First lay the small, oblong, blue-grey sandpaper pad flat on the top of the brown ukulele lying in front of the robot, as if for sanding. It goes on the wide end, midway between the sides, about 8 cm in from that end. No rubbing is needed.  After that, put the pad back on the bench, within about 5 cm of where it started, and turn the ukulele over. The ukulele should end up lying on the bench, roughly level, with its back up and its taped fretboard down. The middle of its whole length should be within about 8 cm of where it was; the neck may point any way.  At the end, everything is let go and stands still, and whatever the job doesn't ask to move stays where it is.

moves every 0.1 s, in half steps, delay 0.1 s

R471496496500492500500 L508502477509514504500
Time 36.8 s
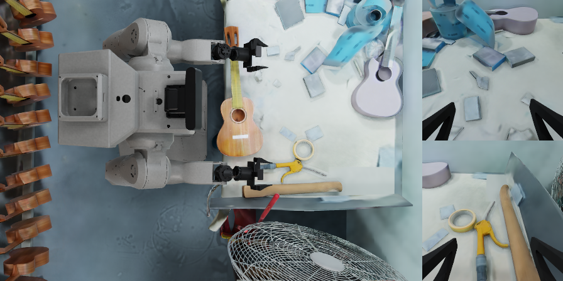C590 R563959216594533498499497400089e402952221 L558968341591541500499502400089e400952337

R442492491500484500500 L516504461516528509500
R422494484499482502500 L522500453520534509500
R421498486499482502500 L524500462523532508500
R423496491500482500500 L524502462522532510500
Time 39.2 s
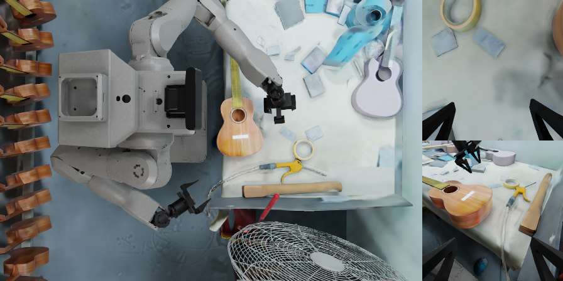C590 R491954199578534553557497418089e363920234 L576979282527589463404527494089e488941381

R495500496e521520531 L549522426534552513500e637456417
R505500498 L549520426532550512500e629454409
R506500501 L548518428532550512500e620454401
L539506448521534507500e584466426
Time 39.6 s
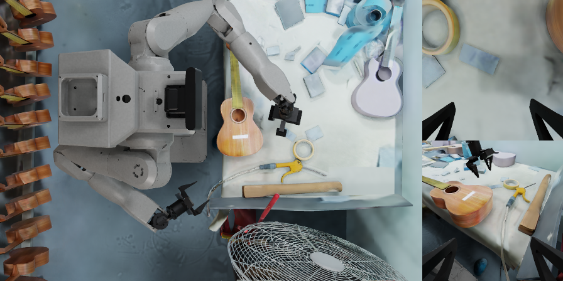C590 R490954198578534553557497418089e365922238 L580985271511595472404517523089e505936370

Re516514523 L536502455517526506500e568470432
Re520518524 L528504462513522506500
R504498500 L521506468511518505500
L513502482505510502500
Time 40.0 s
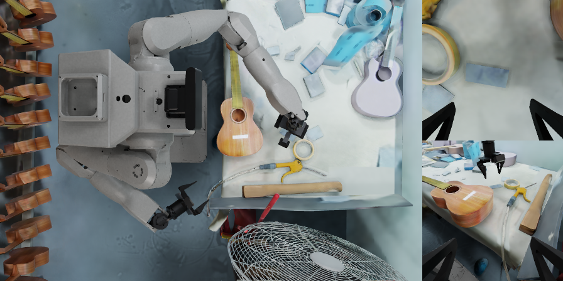C590 R490954198578534554557498418089e367924240 L586987262502599483410509543089e518931358

L509502484505508504500
L509504489506508505500
Re511510514 L513506491505506502500
Re513510515 L511498485504508502500
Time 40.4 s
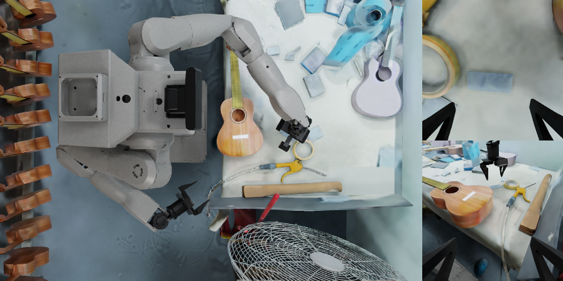C590 R490954198578534553557498418089e367924240 L587990260498599488413504550089e522929352

L507500485504508502500
L507502485503506503500
L508504488505506504500e520482480
L507502494e518484490
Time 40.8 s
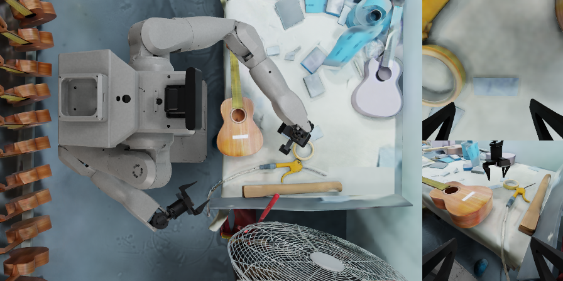C590 R490954198578533553557498418089e368925242 L588990257495599491417501555089e524927347

L508492497
L506492501
L503496503
L503498503
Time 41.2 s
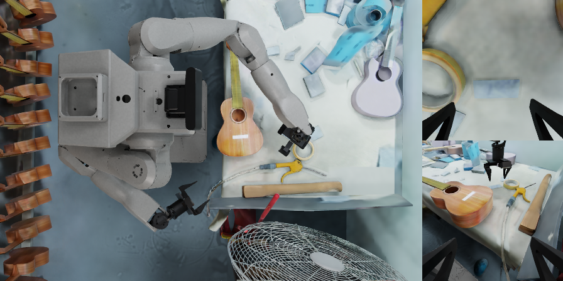C590 R490954198578534553557498418089e368926242 L588991256495600492418500557089e526926346

L503498503
hold
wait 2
L500522515507498494500
L499538526513498491500
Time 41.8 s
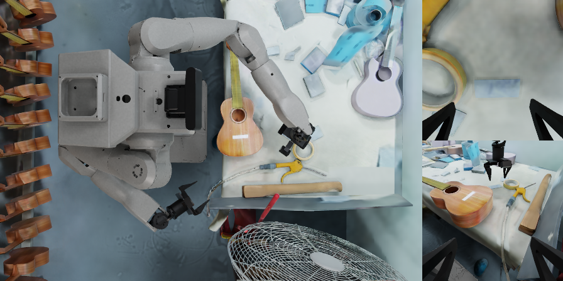C590 R490954198578534553557498418089e368926242 L588990256495600492417500556089e526926346

L501542531516498490500
L497530521509498495500
L501526512
L501526507
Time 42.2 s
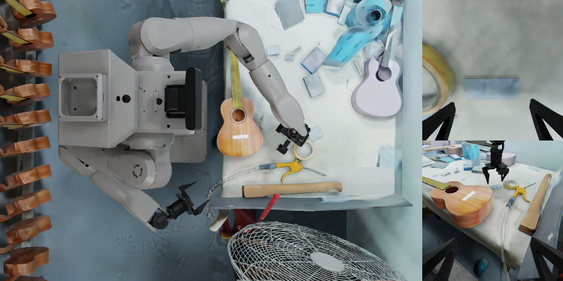C590 R490954198578534553557498418089e368926242 L588997259500600499417500556089e525926346

L502528505
L499522502
L498518499
L497512497
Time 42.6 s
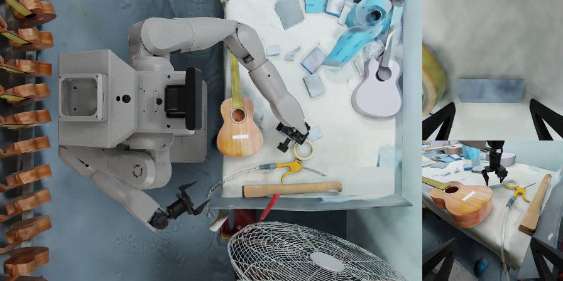C590 R490954198578534553557498418089e368926242 L589999261500600500416500554089e524927346

L499512497
L498516499
L498518499
L498512499
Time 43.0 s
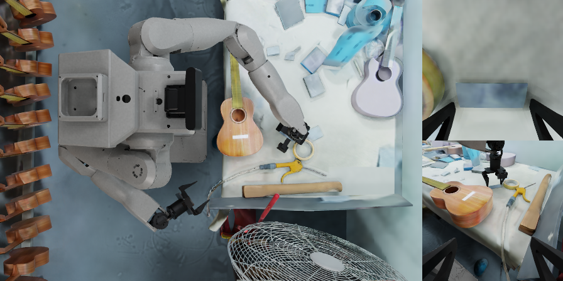C590 R490954198578534553557498418089e368926242 L589999261500600499416501554089e524928346

L499508497
L498508499
L498508499
L498508499
L498508499
L498508499
L498508499
L498508499
L498508499
L499508497
L499508497
L498508499
L499506497
L498508499
L498504499501502498480
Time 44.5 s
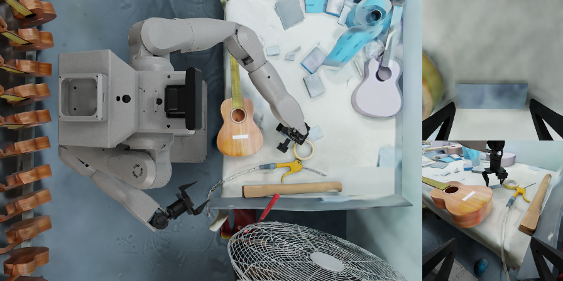C590 R490954198578534553557498418089e368926242 L589999261500600500416500555089e524928345

L498502499501502498480
L496500500501500498490
hold
hold
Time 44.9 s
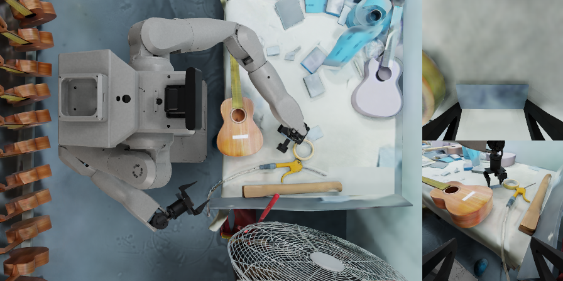C590 R490954198578534553557498418089e368926242 L589999261501600500417501555074e524928345

hold
L496500500501500503505
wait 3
L497460501
L496420500500502500500
L501388498
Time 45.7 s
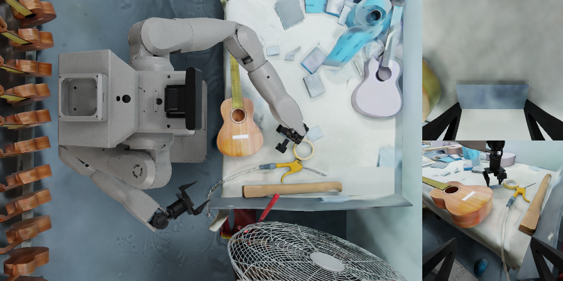C590 R490954198578534553557498418089e368926242 L586999261499600502417498555074e524927346

L510374498495502496500
L487402499497502497500
L460438497497504497500e513472539
L445464495498506499500e509476537
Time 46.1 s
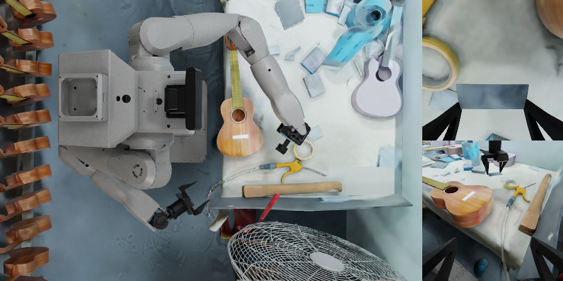C590 R490954198578534553557498418089e368926242 L583981260501600500418501557074e528922353

L440476497498506499500
L443476494497504497500
L442476493496506498500
L435486493498506499500e503486523
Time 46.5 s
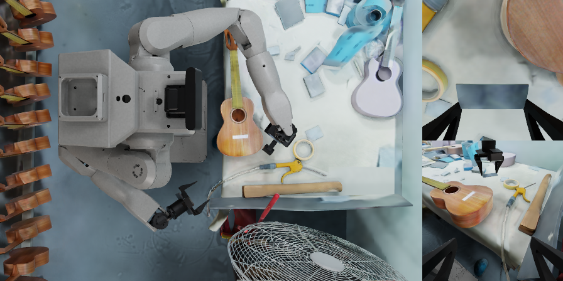C590 R490954198578534553557498418089e368926242 L570977258501600498420502560074e527920358

L433492493498504499500e505484522
L437488493498504499500
L445480490497504497500
L441488491497506497500
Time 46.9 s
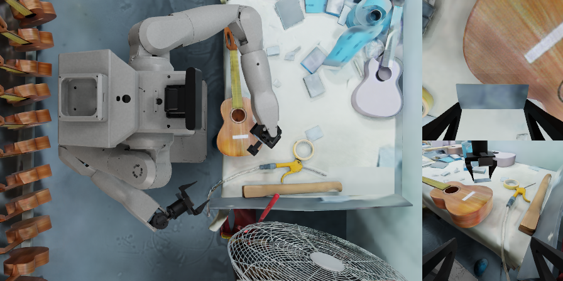C590 R490954198578534553557498418089e368926242 L554977256500600498423501563074e526920362

L434492490496506498500
L436502491e497500507
L446506493498502499500e498500504
L460504495
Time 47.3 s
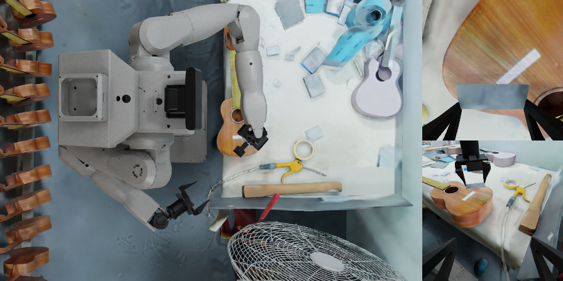C590 R490954198578534553557498418089e368926242 L540978255500600497425502566074e525921363

L474498495498502499500
L486508496
L495514496
L496516498
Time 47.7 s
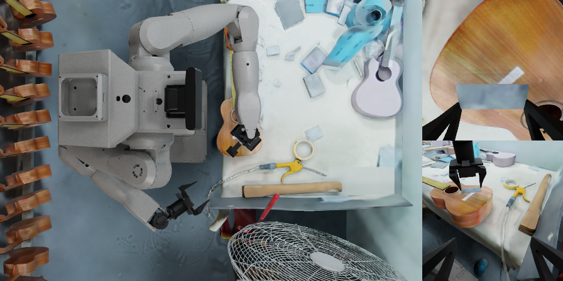C590 R490954198578534553557498418089e368926242 L534980254500600496426503567074e524922364

L499512497
L503508497
L503510497
L503508497e486516498
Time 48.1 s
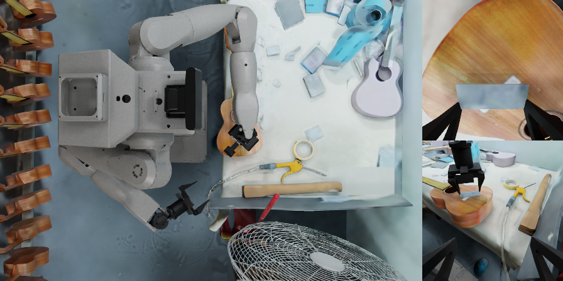C590 R490954198578534553557498418089e368926242 L532983254500600496426503567074e522924364

L505506498e486516498
L501506498
L508500497
L510496498
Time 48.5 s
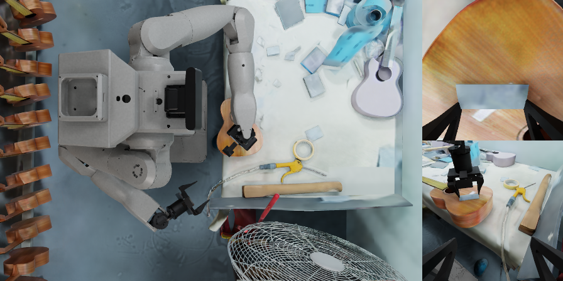C590 R490954198578534553557498418089e368926242 L531985254500600497426502567074e520927364

L512496499
L512496499
L510496498
L507496499
L503498497
